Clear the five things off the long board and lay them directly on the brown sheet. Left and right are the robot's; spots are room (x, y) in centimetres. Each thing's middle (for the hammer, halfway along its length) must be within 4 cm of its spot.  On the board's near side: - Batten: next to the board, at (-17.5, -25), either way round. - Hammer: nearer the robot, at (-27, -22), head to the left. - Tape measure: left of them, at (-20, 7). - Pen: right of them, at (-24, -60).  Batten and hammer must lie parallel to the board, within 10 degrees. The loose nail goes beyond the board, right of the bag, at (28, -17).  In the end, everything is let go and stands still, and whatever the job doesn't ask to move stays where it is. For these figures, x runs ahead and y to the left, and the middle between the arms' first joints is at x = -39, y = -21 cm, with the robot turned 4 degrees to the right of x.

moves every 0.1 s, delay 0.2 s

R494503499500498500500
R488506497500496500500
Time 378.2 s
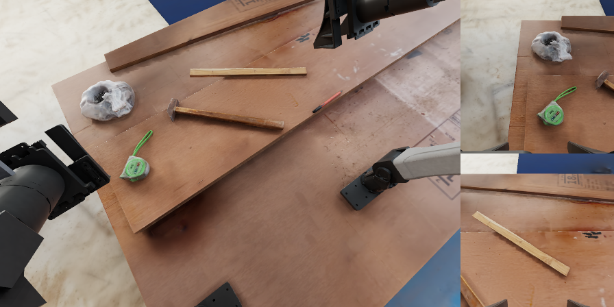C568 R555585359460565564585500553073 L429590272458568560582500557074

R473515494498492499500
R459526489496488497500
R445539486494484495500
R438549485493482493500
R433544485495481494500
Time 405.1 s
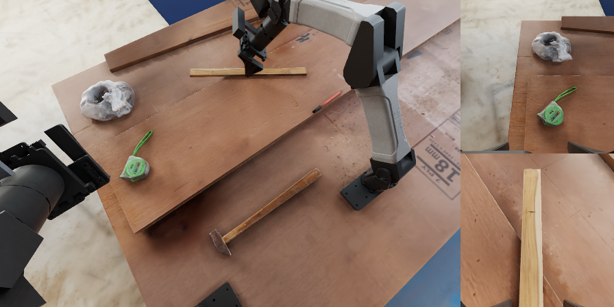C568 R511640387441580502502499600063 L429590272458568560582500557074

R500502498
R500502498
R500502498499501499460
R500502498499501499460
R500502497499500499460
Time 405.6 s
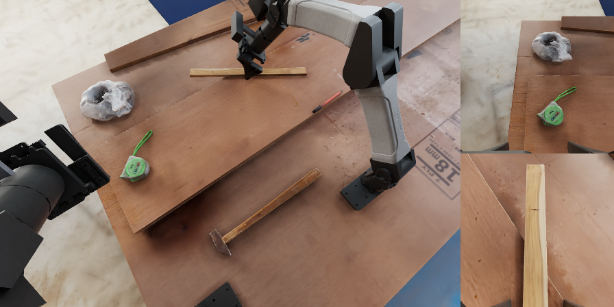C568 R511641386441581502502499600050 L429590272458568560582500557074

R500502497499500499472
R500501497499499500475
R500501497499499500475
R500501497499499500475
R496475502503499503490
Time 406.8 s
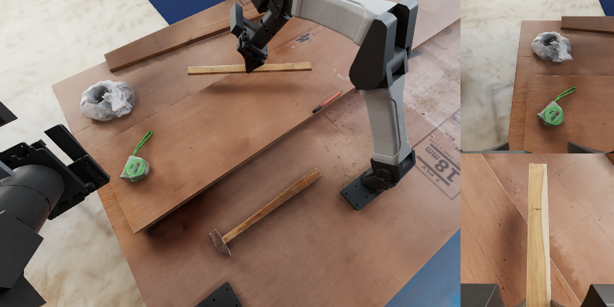C568 R512629374443582498498501600026 L429590272458568560582500557074

R503485421503483504490
R504485423503483505490
R503482424503483506490
R501480425503483507490
R501482425503483507490
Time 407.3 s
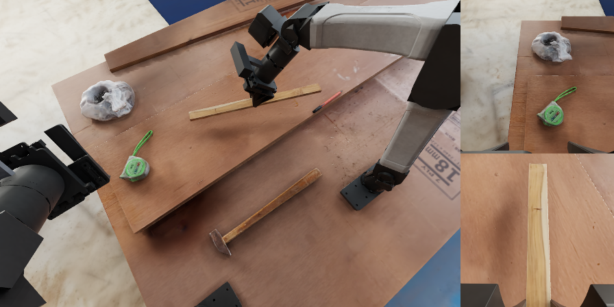C568 R515631337448584484476504597026 L429590272458568560582500557074

R502484424502484506490
R503485424501485506490
R503485425501487506490
R503500438501490505490
R502514450501493505490
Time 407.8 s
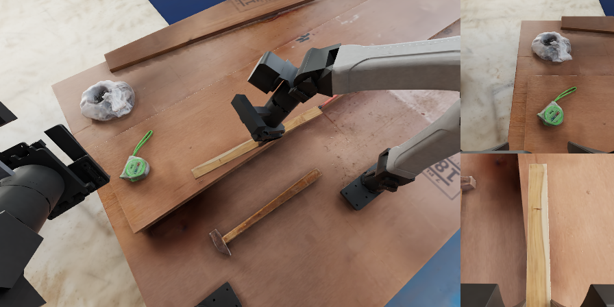C568 R516632303452583471452503587026 L429590272458568560582500557074

R503525473500498503490
R504527489
R499520500
R498519502
R499517501
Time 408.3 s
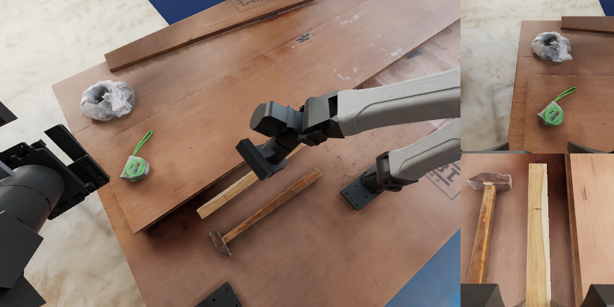C568 R517643289451581468446500584026 L429590272458568560582500557074

R499513501
R498508501
R497505501
R497503501
R497502501
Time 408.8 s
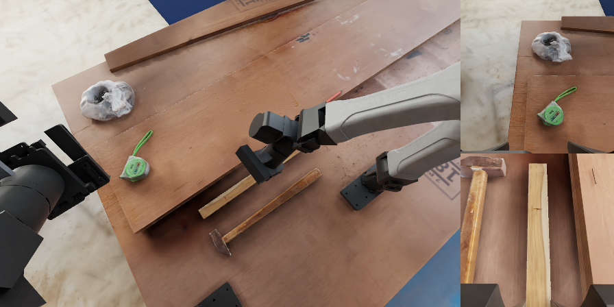C568 R518650289452582468446501584026 L429590272458568560582500557074

R497499501
R498498501
R498498501
R498498501
R498498501
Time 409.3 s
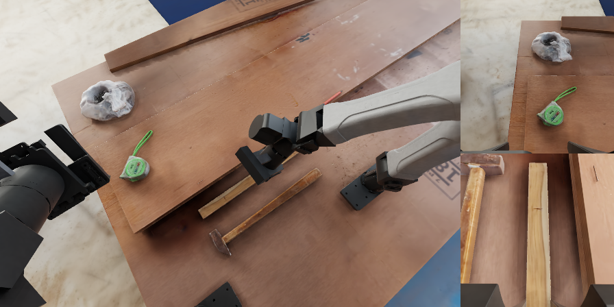C568 R517651289452582469446501584026 L429590272458568560582500557074

R498498501
R499498501
R499498501
R499498500
R499498500500499501525
R499497500500499501525
R499497500500499501523
R499496500
R488474502501499506500
R477451505502499512500
R480431506502499512500
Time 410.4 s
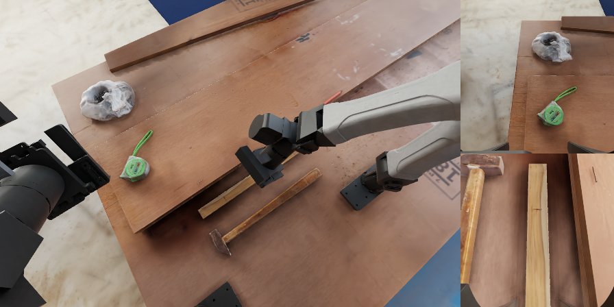C568 R517651289452582468446501584050 L429590272458568560582500557074

R483417507503499512500
R502418517504499507500
R516425529506498504500
R532453546510497499500
R540477555513495496500
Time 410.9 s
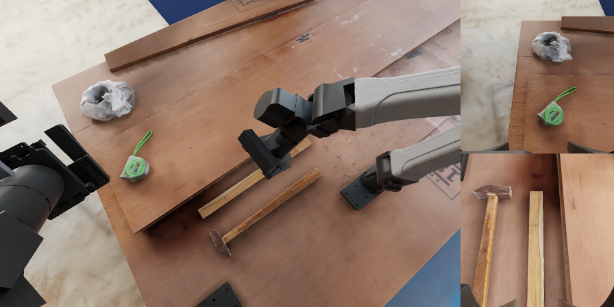C568 R520628293452582469447500585050 L429590272458568560582500557074

R548495560514493491500
R551501563515491489500
R551502565516489489500
R552504565515488488500
R553505565515488487500
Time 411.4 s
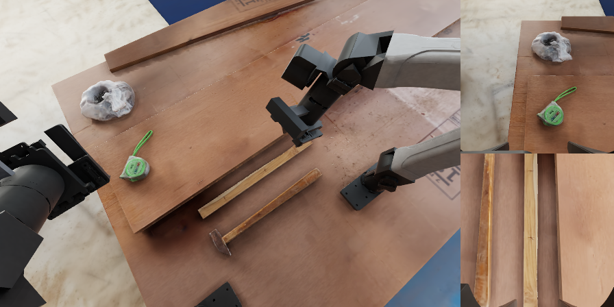C568 R544627313467591476446502584050 L429590272458568560582500557074

R555504564515487486500
R556500565515487486500
R557498566515487486500
R552496563515488487495
R547493559514488487495
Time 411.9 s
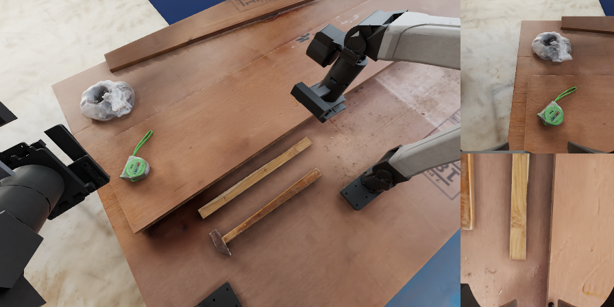C568 R567631336485598487441501581050 L429590272458568560582500557074

R534491545511489489495
R524491536509490492500
R512491525507493495500
R505491518505495497500
R501491513504497499500
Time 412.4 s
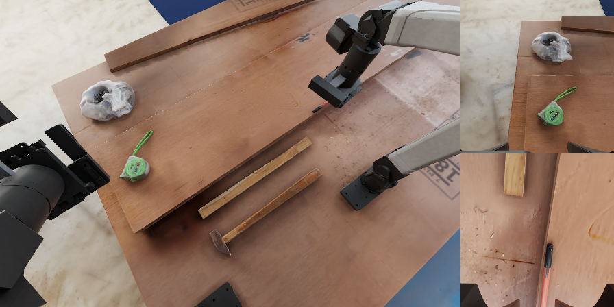C568 R581632350497600495435501576043 L429590272458568560582500557074

R500491512504498499500
R500492511504498500500
R500492511504499500500
R501493509503499500500
R501495506
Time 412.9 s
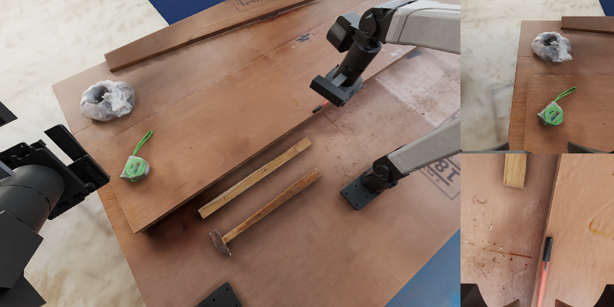C568 R582631352497600497433500574043 L429590272458568560582500557074

R501498502
hold
hold
hold
R500503499499502499500
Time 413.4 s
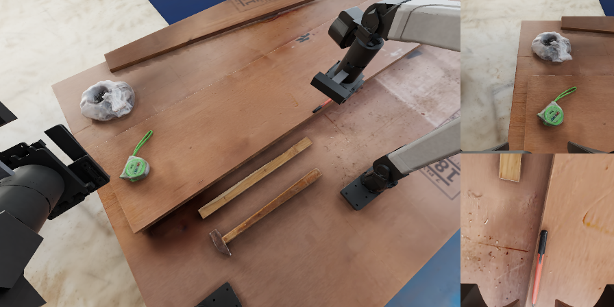C568 R582630353498600499432499573043 L429590272458568560582500557074

R499506499499503499500
R499512499498506499500
R498517499498508498500
R498520496497510498500
R499521494496510498500
R500521491496509498500
R500520490496507498500
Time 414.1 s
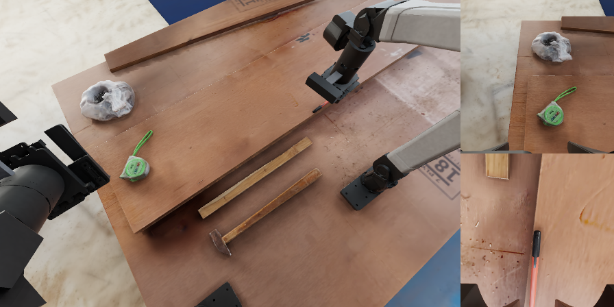C568 R581635355499600499438500578043 L429590272458568560582500557074

R501517488496505498500
R501517487496504498500
R500517487496503498500
R500516487496502498500
R500515487496501498500
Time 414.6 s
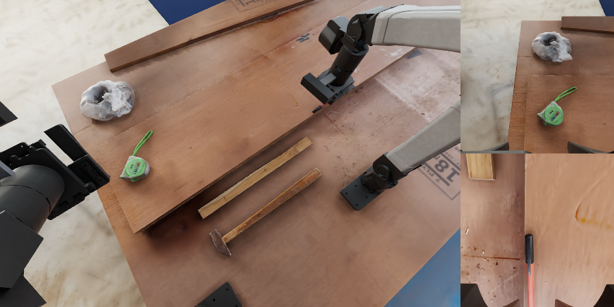C568 R581638356499600499443501582043 L429590272458568560582500557074

R500514488497501498500
R500515488497501498500
R500515487496501498500
R501513487496501498500
R501511487496500498500
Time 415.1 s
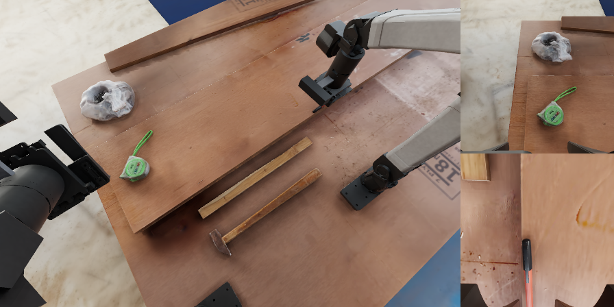C568 R581641356499600498443501582043 L429590272458568560582500557074

R501510488497500498500
R501510488497500498500
R501509488496500498500
R501507490497501499500
R501504494
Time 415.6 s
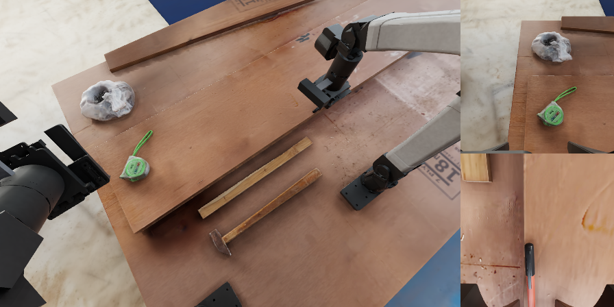C568 R581643354500600497443503582043 L429590272458568560582500557074

R501503495
R501503495
R501503495
R501503495498500500460
R502503495498500500460
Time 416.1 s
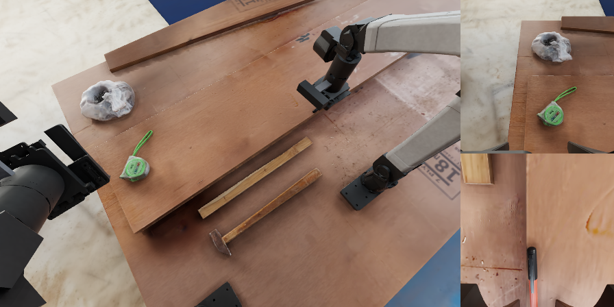C568 R581643354501600497444503582043 L429590272458568560582500557074

R502503495498500499472
R503502494497500499493
R503502494497500499493
R503502494497500499493
R501488498501500501493
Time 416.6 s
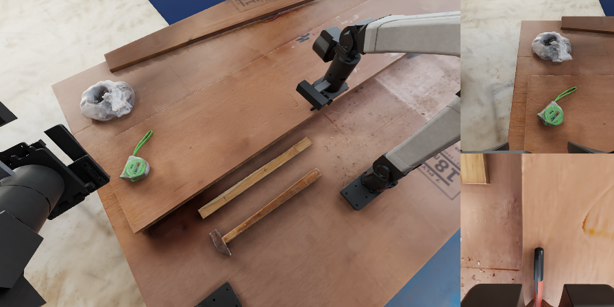C568 R580643355500600499443501582007 L429590272458568560582500557074

R500474501505500503494
R506462492506500504494
R510452487509500506494
R523460471508499506494
R533475460507497505494
R534502461505496503494
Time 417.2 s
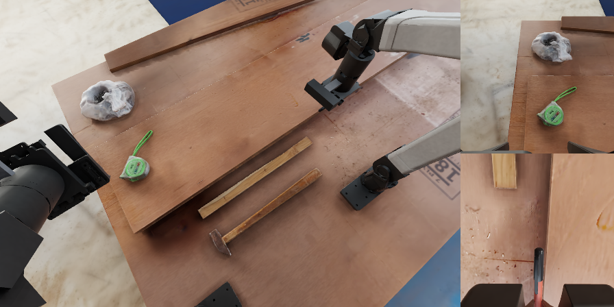C568 R585633346500600499443500582007 L429590272458568560582500557074

R527520470504495502494
R515530485502495501494
R506530497501496501494
R500523507503497502494
R499519508503498502494
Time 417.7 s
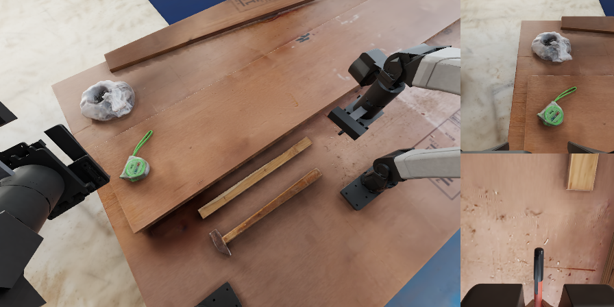C568 R597643330500600497442502581007 L429590272458568560582500557074

R498514509503498502494
R497510509503498502494
R497507510503499502494
R497505510504499502494
R497503510504499502494
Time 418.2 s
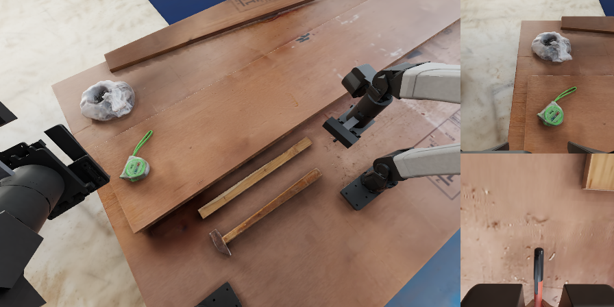C568 R597651329500600496441503581007 L429590272458568560582500557074

R497501510504499502494
R497498511504499502494
R497498511504499502494
R497498511504499502494
R497498511504499502494
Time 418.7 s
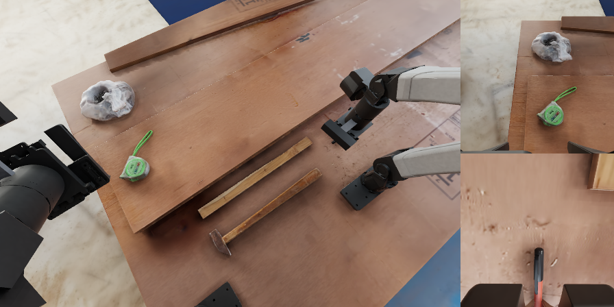C568 R597653329500600496441503581007 L429590272458568560582500557074

R497498511504499502494
R497498511504499502494
R497498511504499502494
R497498511504499502494
R497497511504499502524 L499502503499503500500
R497497511504499502524 L498504506498506500500
R497496511504499502521 L496509515494516501500
R492496517506498504500 L492513523491524501500
R488479529511498506500 L491527528485532502500
R484462541516498508500 L492539528481538502500
R486444540517498508500 L494550527478541503500
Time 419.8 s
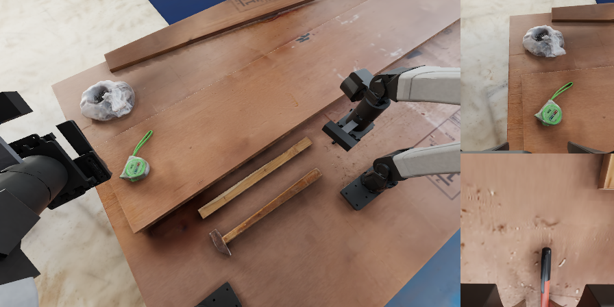C568 R599652327503600494442506581027 L428596278469574560590504542074

R491431534515498507500 L495556527477543505500
R497429523511498505500 L496552524479541507500
R498430521510498505500 L498547523481540508500
R500454513506498503500 L500536516486532507500
R501478504501498502500 L499529509489524505500
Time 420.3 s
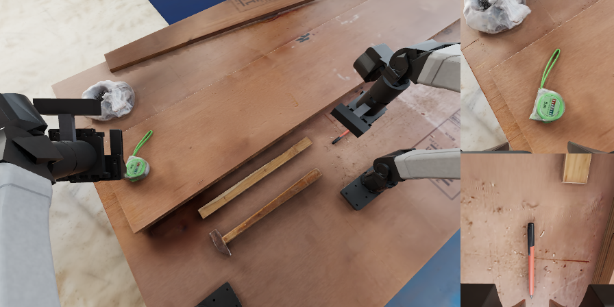C568 R598633333500600500442500581028 L426619285494591541599510494074

R501491502 L498516505494515504500
R498491507502499502500 L498508503497509503500
R497491510504499502500 L498503504498506503500
R497490511504499502500 L499502503498504502500
R497490511504499503500 L499502503499504502500
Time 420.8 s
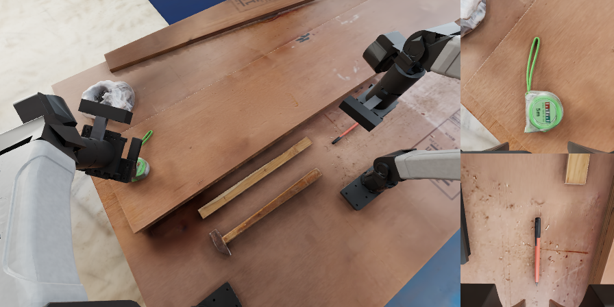C568 R599630331500600497441503581028 L426626286498594535596511476074

R497490511505499503500 L499502503499503502500
R496489511505499502500 L499502503499503501500
R497491508504499502500 L499502503
R498494505503499501500 L499501502
R499497502
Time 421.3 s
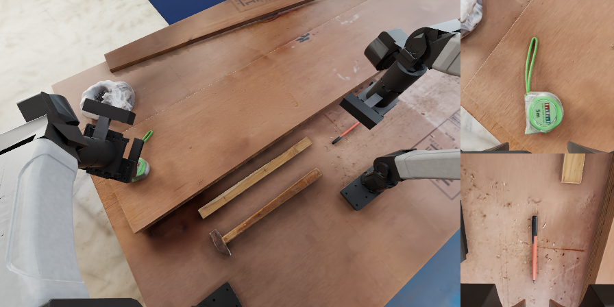C568 R598628333499600499441500581028 L426627287498594534595512472074

R500498501
R500498501
hold
hold
hold
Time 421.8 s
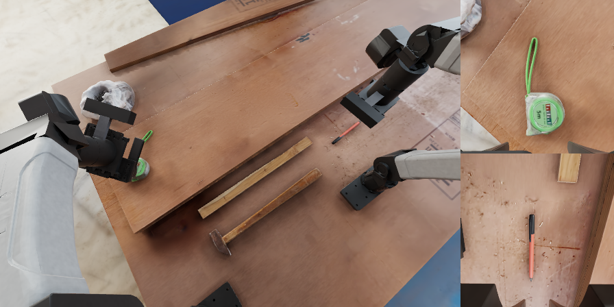C568 R598628333499600500440499580028 L425627287498594534595512472074

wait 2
L502505502500499499500
L504511504500498497500
L506517506499497496500
L506522507499496495500
L506519504499497495500
L505513501499497496500
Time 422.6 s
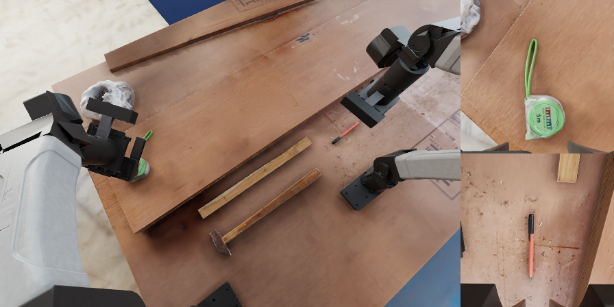C568 R598628333498600500440499580028 L426629289499594533595511472074

L505508499500498496500
L505507499500498497500
L505508499500498497500
L505507499500499497500
L505508497499499497500
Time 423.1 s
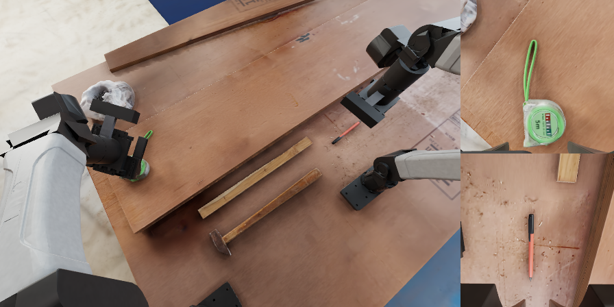C568 R598628333498600500440499580028 L426631290499594533596511473074

L505507497499499497500
L503506498
L501503499
L500502499
hold
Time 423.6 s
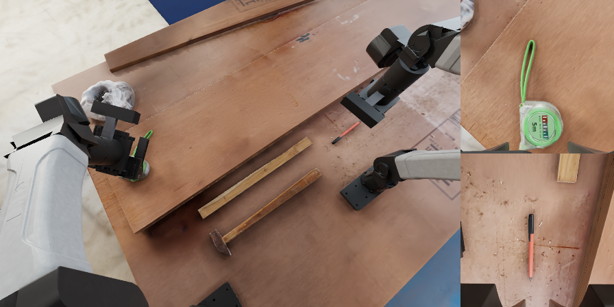C568 R598628333498600500440499580028 L427632289501594533596508475074

hold
L499503501
L500506502500500499500
L501512504499500497500
L502515505499500496500
L501512505500500497500
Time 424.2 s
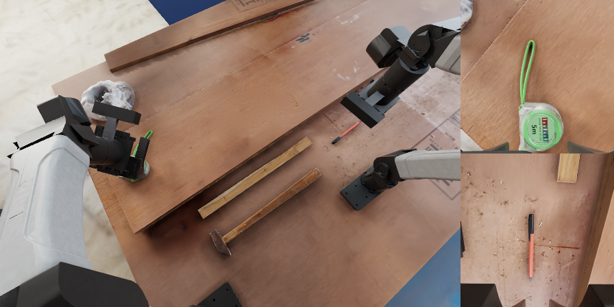C568 R598628333498600500440499580028 L428634290502594533596507474074

L501508505501500498500
L501506504501500498500
L501508504
L501509503499500497500
L501508503
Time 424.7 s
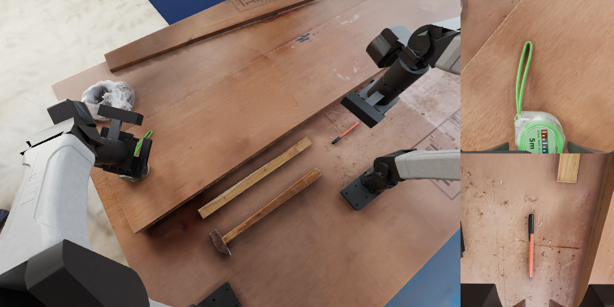C568 R598628333498600500440499580028 L428639292506594533597503474074

L500505503
L499502504
L499501505502500499500
L499501504
L500500503
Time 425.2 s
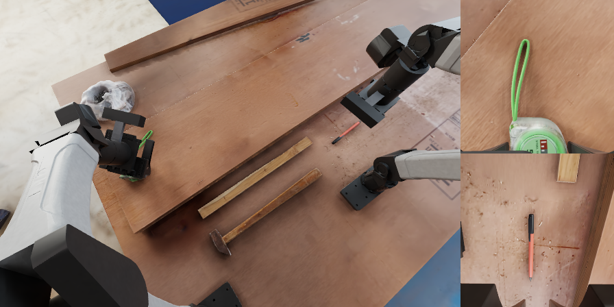C568 R598628333498600500440499580028 L429642292508595532597501474074

L499499502
L498498502
L498498502
L498498501
L498498501
L498498501
L498498501
L498498501
L498498501
L499498502
L499498502
L499498502
L499498502
L499498502
L499498502
L499498501
L499498501
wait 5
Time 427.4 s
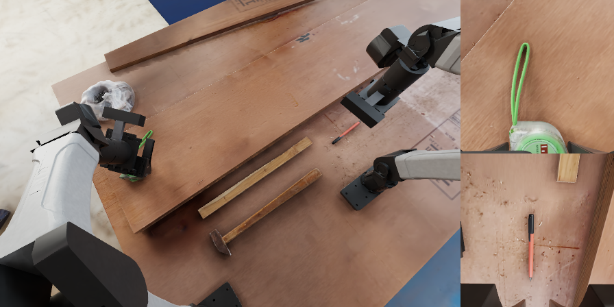C568 R598628333498600500440499580028 L429643293509594532597500474074

L500500500500500500460
L500500500500500500460
L500500500500500500460
L500500500500500500460
L500500500500500500460
hold
